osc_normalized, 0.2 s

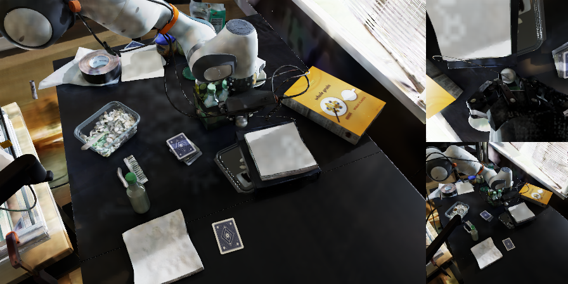R 711 -198 64, 7 -1 -100, -93 37 -7, 41. Camera 265 -736 844, 33 52 -79, 84 -54 -1

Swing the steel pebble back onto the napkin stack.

[0.001, -0.014, 0.091, 0.046, 0.094, 0.015, 0.98]
